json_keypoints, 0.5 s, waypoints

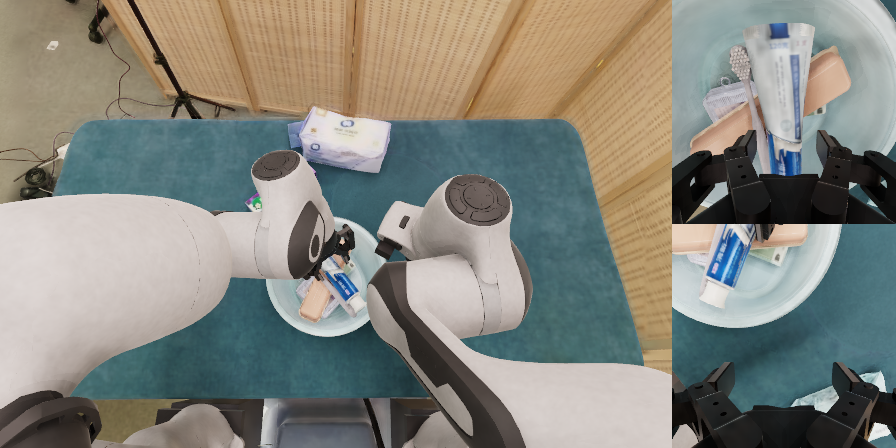R 319 -163 170, 0 1 -100, 88 -47 0, 85. L 345 -6 99, -19 -24 -95, 58 -81 9, 54. Camera 144 -17 859, 36 1 -93, 3 -100 0
{"right": {"points": [319.1, -163.7, 289.9, 272.7, -138.4, 170.1, 365.2, -187.1, 169.7]}, "left": {"points": [367.3, 22.7, 213.2, 366.5, -35.8, 102.0, 323.4, 24.2, 95.5]}}

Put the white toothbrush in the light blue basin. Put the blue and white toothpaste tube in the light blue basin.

{"right": {"points": [318.9, -162.6, 289.8, 272.2, -137.4, 170.1, 365.1, -186.2, 169.6]}, "left": {"points": [367.7, 24.4, 215.8, 367.5, -32.7, 103.9, 324.0, 27.0, 98.0]}}
